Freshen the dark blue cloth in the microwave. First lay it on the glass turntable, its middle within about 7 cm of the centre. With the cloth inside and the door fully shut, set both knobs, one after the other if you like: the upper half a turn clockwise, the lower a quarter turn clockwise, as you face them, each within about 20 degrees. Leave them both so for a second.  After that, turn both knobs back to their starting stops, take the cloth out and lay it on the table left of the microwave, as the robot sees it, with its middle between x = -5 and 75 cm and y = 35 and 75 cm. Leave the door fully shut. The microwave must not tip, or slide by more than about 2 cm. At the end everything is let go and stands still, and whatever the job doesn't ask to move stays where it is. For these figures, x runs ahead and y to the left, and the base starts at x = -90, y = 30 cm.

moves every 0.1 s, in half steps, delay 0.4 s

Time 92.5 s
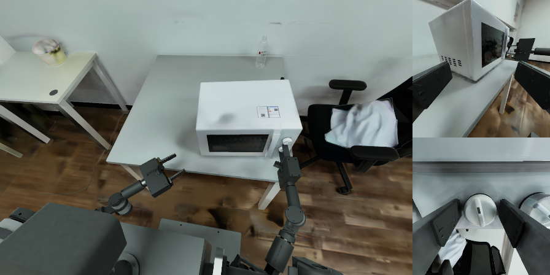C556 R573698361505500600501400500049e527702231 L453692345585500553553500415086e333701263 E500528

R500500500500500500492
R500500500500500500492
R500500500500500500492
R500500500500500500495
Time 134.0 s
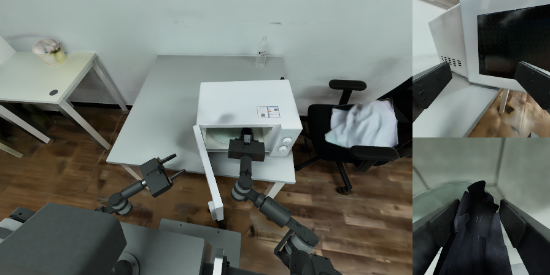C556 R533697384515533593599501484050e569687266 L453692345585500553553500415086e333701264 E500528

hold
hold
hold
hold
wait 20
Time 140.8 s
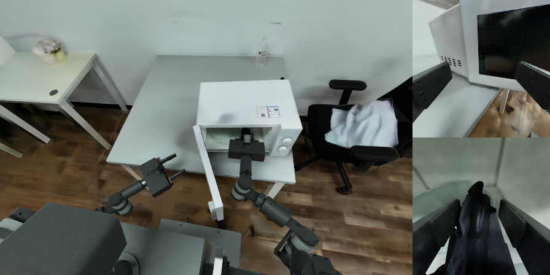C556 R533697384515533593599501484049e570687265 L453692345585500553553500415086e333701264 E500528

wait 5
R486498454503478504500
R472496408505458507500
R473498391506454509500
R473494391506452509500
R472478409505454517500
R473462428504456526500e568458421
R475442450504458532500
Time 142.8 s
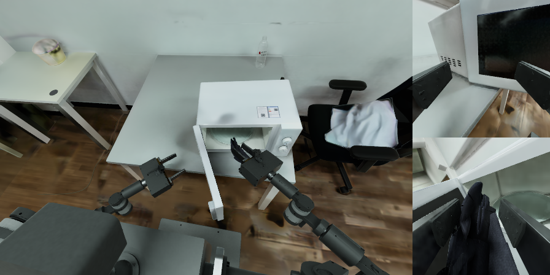C556 R518672350437510577574536557050e606670235 L453692345585500553553500415086e333701264 E500528

R454444528504502487500 L599492487500498500500
R441476525500502488500 L604496504e620518477
R500500500500500500500 L500500500500500500500
R500500500500500500500 L500500500500500500500 B500500500
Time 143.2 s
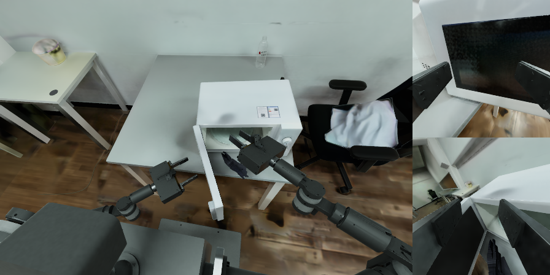C556 R514648352435514574574534558048e614645249 L471685334588500548548499412086e339701278 E500528

R493498507 L515518504
R486492500 L518498499
hold
Le496498511
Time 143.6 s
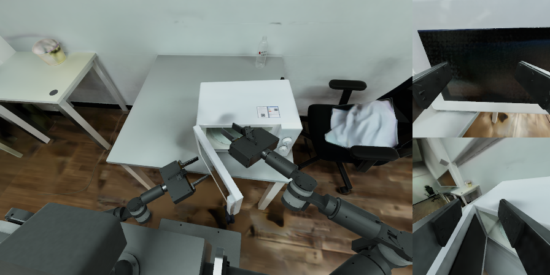C556 R507643354435516574575528560048e611645258 L480682334587498549549500413086e351703276 E500528

Le496498511
hold
hold
hold
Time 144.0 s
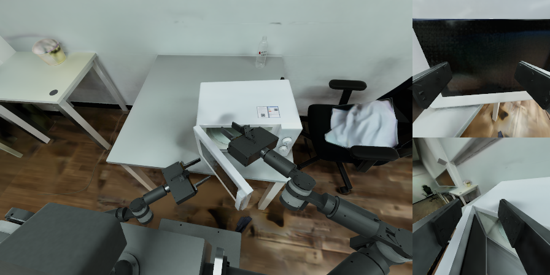C556 R507642355436517575576528558048e610645259 L482685334587500549549501413086e353704277 E500528

hold
hold
hold
hold
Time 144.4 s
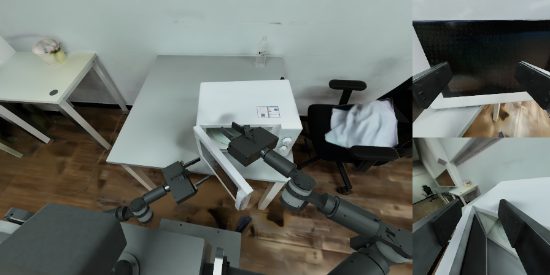C556 R507642355436517575576528558048e610645259 L482685334587500549549501413086e352703278 E500528

R540516497501500506504
R578534492502498512500
R592552492504504510504
R587560489505506507504 Le506504479
R575580485506512499504 Le510506474
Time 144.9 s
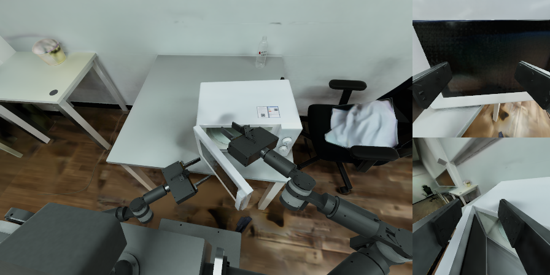C556 R508643355436516575576529559046e611646257 L482685334587500549549501413086e352703278 E500528

R566592484507518495504
R562596481507520493504
R564594481508522490504
R575580477506530487504
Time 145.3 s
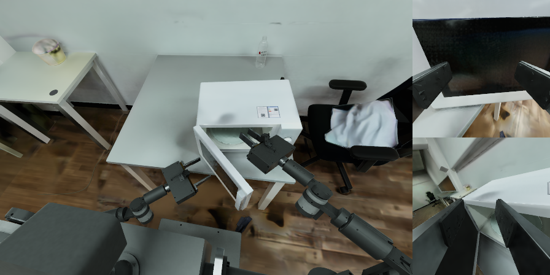C556 R526654354438510578576531557038e613654239 L482686334587501549549502413086e353704276 E500528

R587570473503536483504 Le508504478
R596554471501540482514 Le508504478
R602542470499544480506
R602534470497544480511 L535494502500498498500
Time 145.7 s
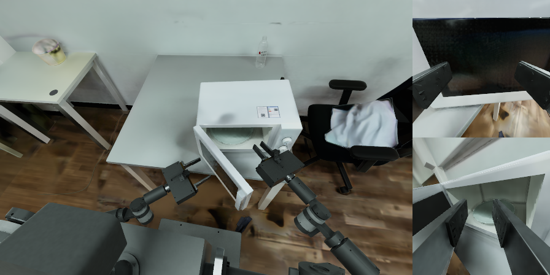C556 R541672350452508587586521546030e605671221 L482686334587501549549502413086e353704275 E500528

R603532472497542482512 L572490506
R598524483498534490508 L560488506500498498500
R596518491499526496500 L533492504e548498473
R554506496502512498500 L523498504e536498473
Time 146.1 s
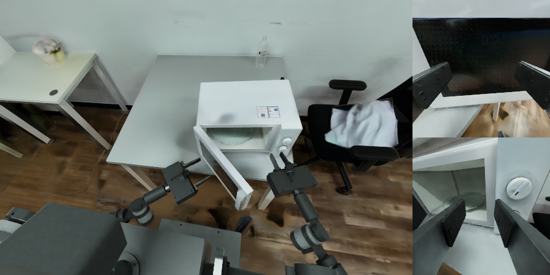C556 R561682344481513597598507518040e590683204 L484686334587501549549501413086e356704273 E500528

R514502498 L521500506
L524500512500498500500
L527500515
L530498519500498498500
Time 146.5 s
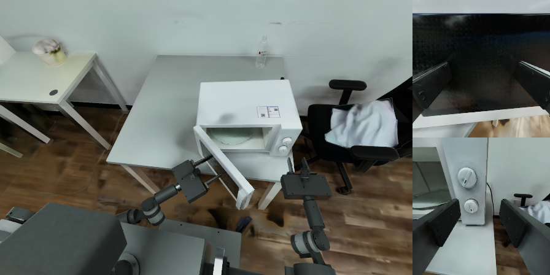C556 R581687341504514599600500496052e579688198 L494684335587500550550501413086e368704271 E500528

L532498521
L535498524500496500500
L534496529
L532496531e536484520
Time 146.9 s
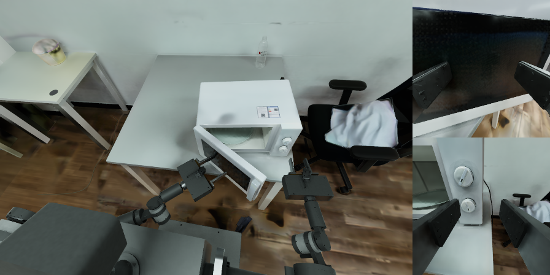C556 R581687341505514599600500495052e579688197 L500685338586500551551500414086e374703270 E500528

L530498531e526484534
L525496528502498500500
L518496523
L513498518
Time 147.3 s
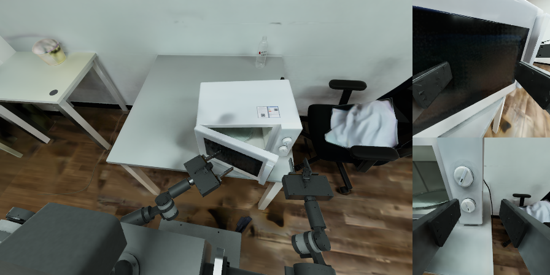C556 R581687341505514599600500495052e579688197 L507685343585500552552500415086e383700270 E500528

L509500515
L503500508
hold
hold
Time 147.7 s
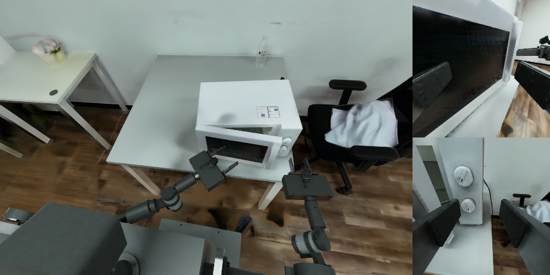C556 R581687341505514599600500495052e579688197 L512685348585499553553500415086e386698277 E500528

hold
hold
hold
hold
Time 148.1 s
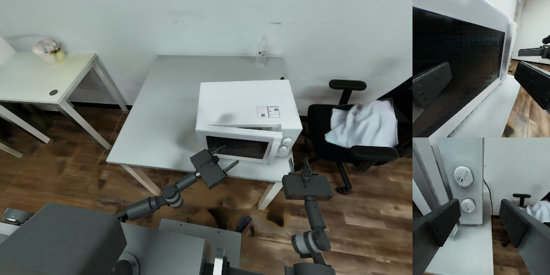C556 R581687341505514599600500495052e579688197 L512684350585499553553500415086e387697280 E500528

hold
R460504501 L453504486
R417510502 L404510472
R419510512 L385520470
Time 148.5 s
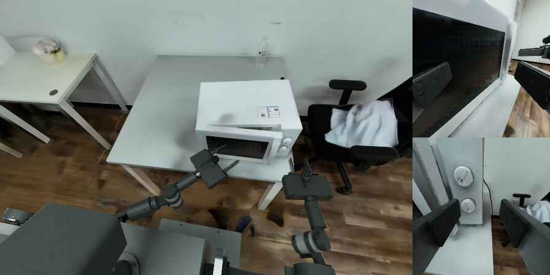C556 R581687341505514599600500495052e578688197 L512684350585499553553501415086e386697280 E500528

R439506521 L385518470
R470502526 L386520474
R491500528 L385522480e397510445
R502498524 L384526486e403502434
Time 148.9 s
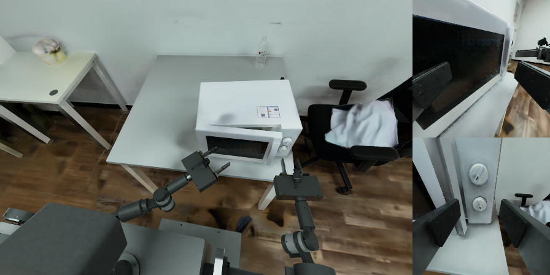C556 R571688341505514599600500495052e572692199 L500685346585499553553500415086e374701279 E500528

R501498518 L384528488
R501500516 L385530492
R501500516 L385530494
R503498516 L383530494
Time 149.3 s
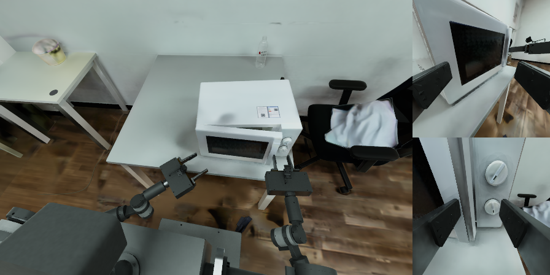C556 R565689346505513599600500495052e567696204 L475688342585499553553500415086e351704271 E500528

R503498516 L383528494
R501500516 L383526492e457466428
R501500516 L383522493498496500500e460462434
R501498516 L382516489498494500500
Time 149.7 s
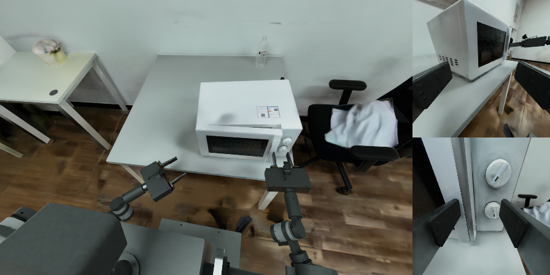C556 R566689350505513599600500495052e568697208 L451694341585499553553500415086e335701255 E500528

R501498516 L384512486500492500500
R511500480496500501500 L383508482500492500500
R520502442494500501500 L383508480498490500500
R542516430488500500500 L431504490498494500500
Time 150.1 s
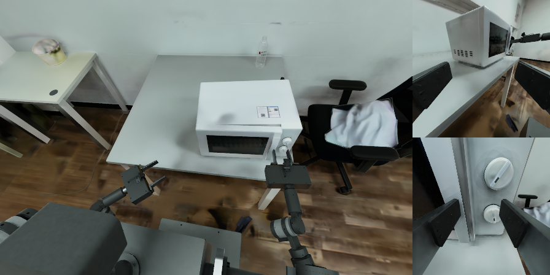C556 R566689353505513599600500495052e569697211 L426699339584499555555500416086e327694239 E500528

R564526434482500499500 L481502497
R584532445476498500500
R598538454470496501500e626382466
R597548452467498500500e617368475 Le515506495
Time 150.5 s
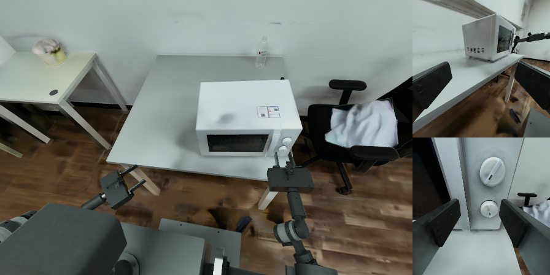C556 R569690347504517598600500495052e575693206 L403701336580500560560500420086e323686227 E500528

R590554448465500500500 Le517506495
R570568437460502501500
R555578429456506502500
R541584424456512504500e537420514
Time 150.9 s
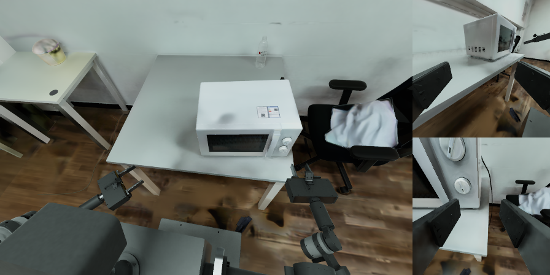C556 R587696336503535594600501497052e595674197 L401701336580500560560500420086e323685226 E500528

R533584421456516504500e526440522
R523578421459522507511
R521568423461526509511
R517562426463528509515 Le515506495
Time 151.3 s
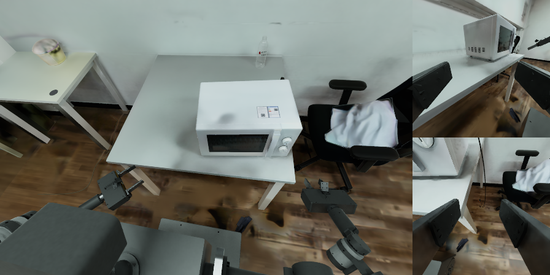C556 R601711322505561579600501492052e610649196 L402700336580500560560500420086e325686225 E500528

R515556426465532508512 Le517506495
R511554427465534510515
R512552429468532512512
R505528460483518507500
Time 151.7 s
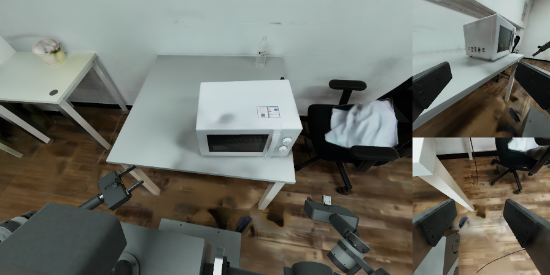C556 R606728305513582555597502475067e614642201 L402701336580500560560500420086e325686225 E500528

R500506490496504501500
hold
hold
hold
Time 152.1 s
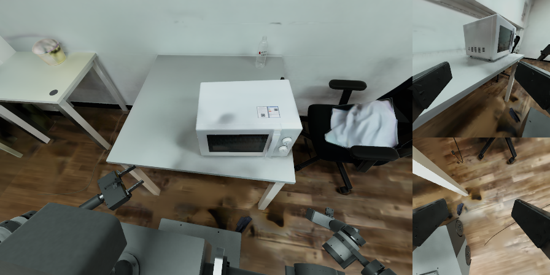C556 R609739291516594531589500454086e614644205 L402701336580500560560500420086e327687225 E500528

hold
B500505500
B500510500
B500515500
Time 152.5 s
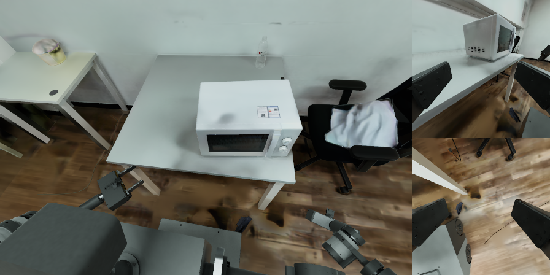C556 R609739290516594531588500453086e614645205 L402701336580500560560500420086e327687225 E500528

B500519500
B500520500
B500520500
B500520500
B500520500
B500520500
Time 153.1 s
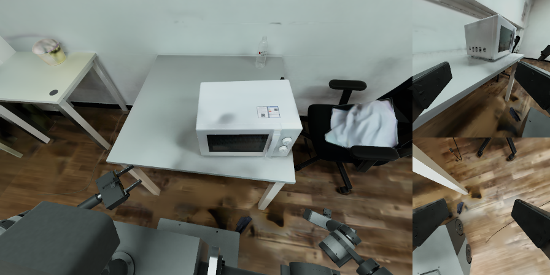C556 R606739291516594531588500453086e611645205 L398701336580500560560500420086e324687225 E500528

B500520500
B499519500
B499519500
B499519500
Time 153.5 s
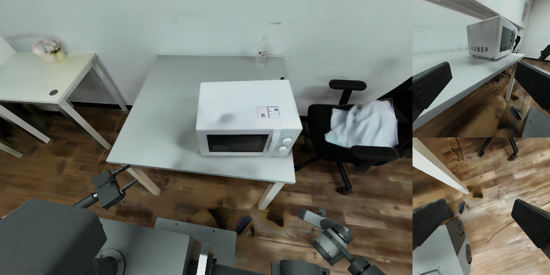C556 R601739292516594531588500453086e606645206 L393701337580500560560500420086e319687226 E500528

B499520500
B499520500
B499520500
B499520500
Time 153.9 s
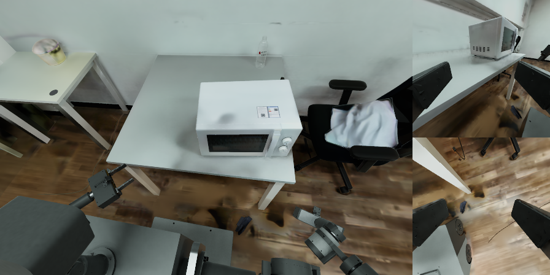C556 R597739293516594531588500453086e602645207 L389701338580500560560500420086e315687227 E500528

B499520500
B499520500
B499520500
B499520500
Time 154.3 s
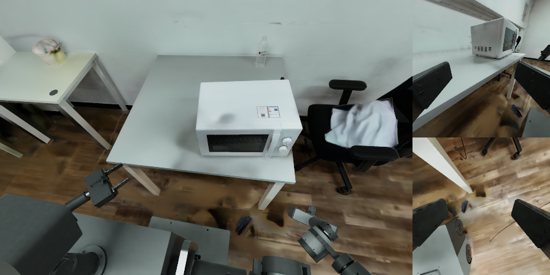C556 R591739293516594531588500453086e596645208 L384701339580500560560500420086e309687228 E500528

B499520500
B499520500
B499520500
B499520500
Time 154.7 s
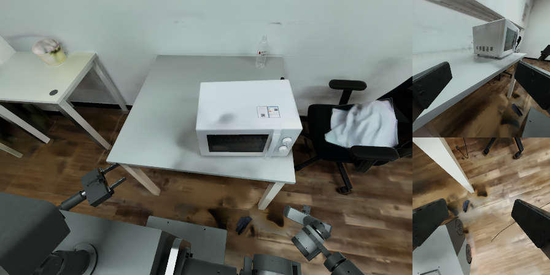C556 R586739294516594531588500453086e591645209 L379701340580500560560500420086e304687229 E500528

B499520500
B499519500
B499519500
B499519500
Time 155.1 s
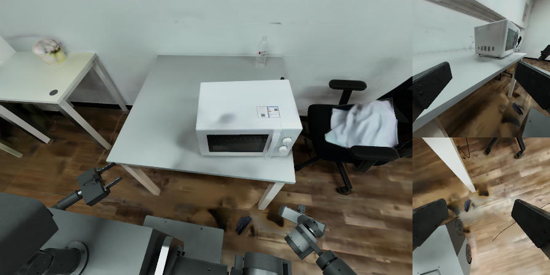C556 R581739295516594531588500453086e586645210 L374701341580500560560500420086e299687230 E500528

B499520500
B499520500
B499520500
B499520500
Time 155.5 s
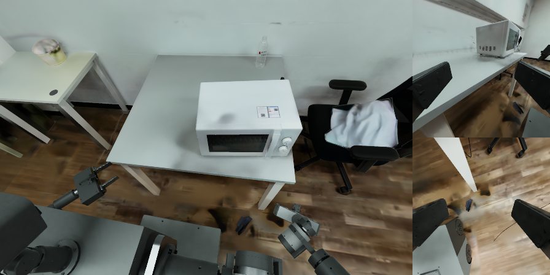C556 R576739296516594531588500453086e582645211 L369701342580500560560500420086e294687230 E500528

B499520500
B499520500
B499520500
B499520500
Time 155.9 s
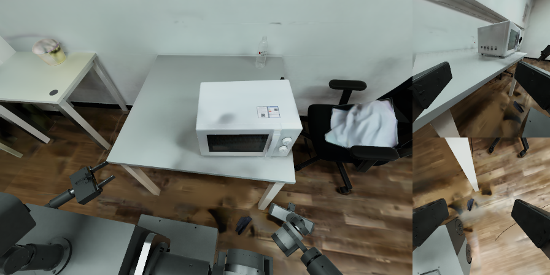C556 R571739297516594531588500453086e577645212 L364701343580500560560500420086e289687231 E500528

B499520500
B499520500
B499520500
B499519500
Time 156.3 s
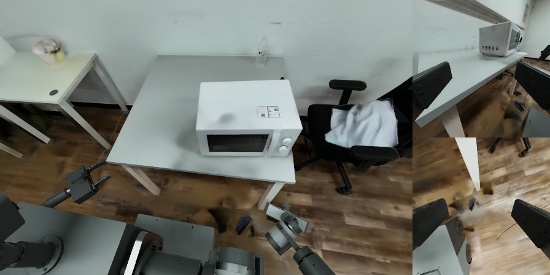C556 R566739298516594531588500453086e572645213 L359701343580500560560500420086e284687232 E500528

B499519500
B499519500
B499520500
B499520500
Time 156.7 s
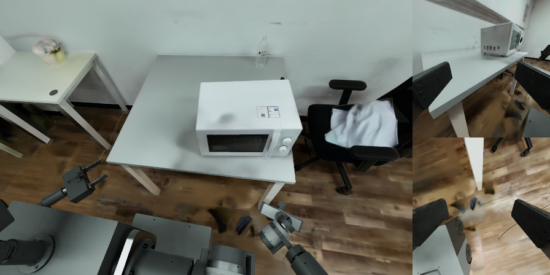C556 R561739299516594531588500453086e567645213 L354701344580500560560500420086e279687233 E500528

B499520500
B499520500
B499520500
B499520500
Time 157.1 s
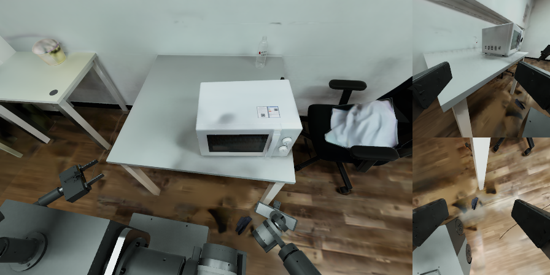C556 R557739300516594531588500453086e562645214 L349701345580500560560500420086e274687234 E500528

B499520500
B499515500
B499510500
B499505500
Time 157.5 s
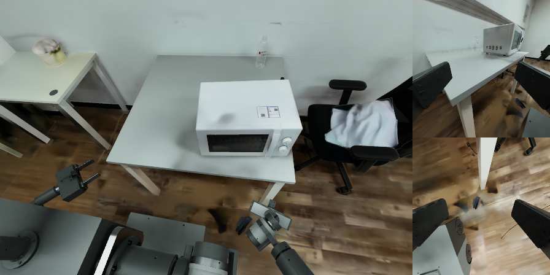C556 R552739300516594531588500453086e557645215 L344701346580500560560500420086e270687235 E500528

hold
hold
hold
R500514502e500516502 L500514500e502514500
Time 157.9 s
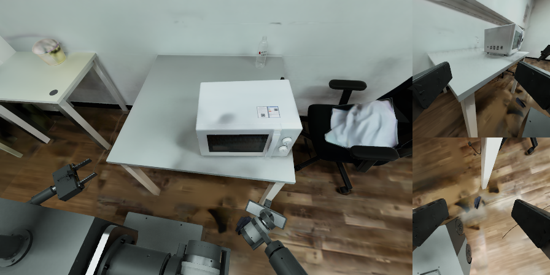C556 R548739301516594531588500453086e553645216 L340701347580500560560500420086e266687235 E500528

R500528500e500530502 L500528500e502528500
R500536500e500536500 L500536500e500536500
R500536500e500536502 L500536500e500536500
R500536500e500538500 L500536500e500536500
R500536500e500538500 L500536500e500536500
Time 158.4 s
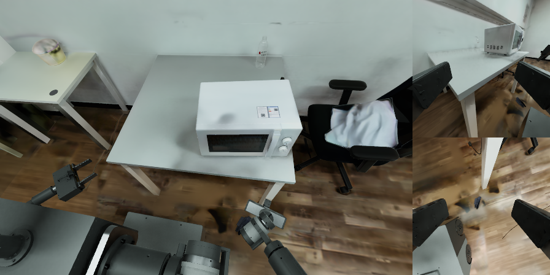C556 R548740301516594531588500453086e553646216 L340702347580500560560500420086e266688235 E500528

R500536500e500536502 L500536500e500536500
R500536500e500536502 L500536500e500536500
R500536500e500536500 L500536500e500536500
R500536500e500536500 L500536500e500536500
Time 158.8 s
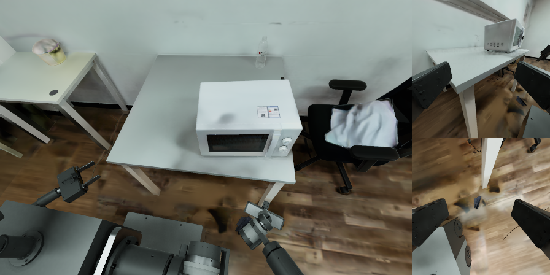C556 R548748301516594531588500453086e553653216 L340709347580500560560500420086e266695235 E500528

R500536500e500536500 L500536500e500536500
R500536500e500536500 L500536500e500536500
R500536500e500536500 L500536500e500536500
R500536500e500536500 L500536500e500536500
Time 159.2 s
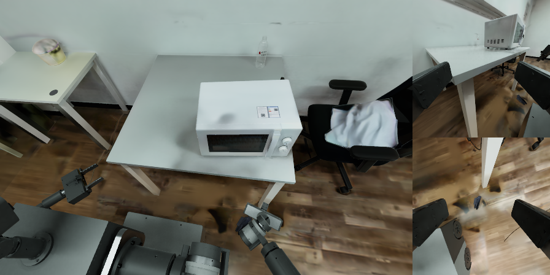C556 R548755301516594531588500453086e553661216 L340716347580500560560500420086e266702235 E500528

R500536500e500536500 L500536500e500536500
R500536500e500536500 L500536500e500536500
R500536500e500536500 L500536500e500536500
R500536500e500536500 L500536500e500536500
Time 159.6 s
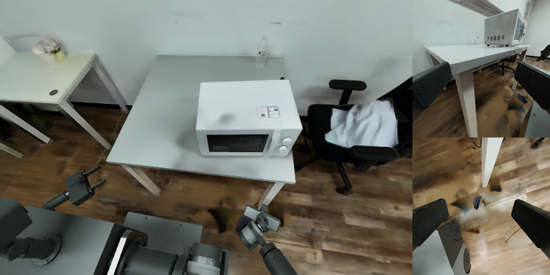C556 R548762301516594531588500453086e553668216 L340723347580500560560500420086e266709235 E500528

R500536500e500536500 L500536500e500536500
R500536500e500536500 L500536500e500536500
R500536500e500536500 L500536500e500536500
R500536500e500536500 L500536500e500536500
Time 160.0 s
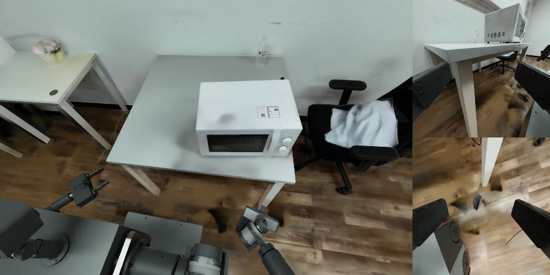C556 R548769301516594531588500453086e553674216 L340730347580500560560500420086e266716235 E500528

R500536500e500536500 L500536500e500536500
R500536500e500536500 L500536500e500536500
R500536500e500536500 L500536500e500536500
R500536500e500536500 L500536500e500536500
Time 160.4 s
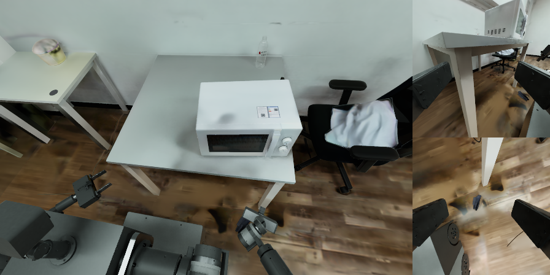C556 R548776301516594531588500453086e553681216 L340737347580500560560500420086e266723235 E500528

R500536500e500536500 L500536500e500536500
R500536500e500536500 L500536500e500536500
R500536500e500536500 L500536500e500536500
R500536500e500536500 L500536500e500536500
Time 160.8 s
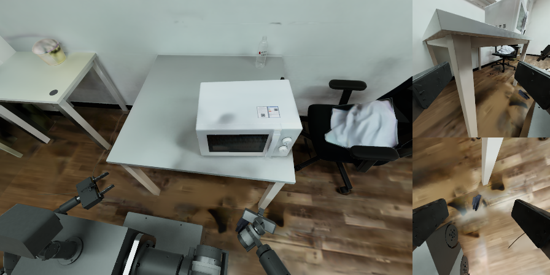C556 R548783301516594531588500453086e553688216 L340744347580500560560500420086e266730235 E500528

R500536500e500536500 L500536500e500536500
R502536500e500536500 L500536500e500536500
R500536500e500536500 L500536500e500536500
R500536500e500536502 L500536500e500536500
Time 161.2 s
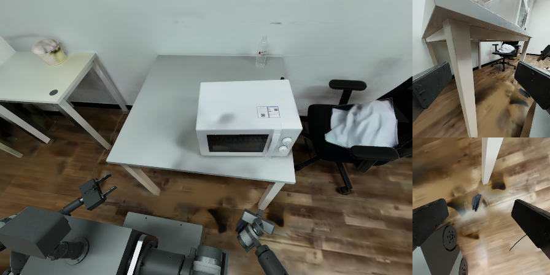C556 R548790301516594531588500453086e553695216 L340751347580500560560500420086e266737235 E500528

R500536500e500536502 L500536500e500536500
R500536500e500538500 L500536500e500536500
R500536500e500538500 L500536500e500536500
R500538500e500536502 L500536500e500536500
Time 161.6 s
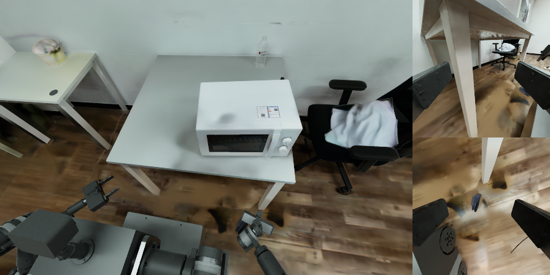C556 R548797301516594531588500453086e553702216 L340758347580500560560500420086e266744235 E500528

R500538500e500536502 L500536500e500536500
R500536500e500536500 L500536500e500536500
R500534500e500536500 L500536500e500536500
R500536500e500536500 L500536500e500536500
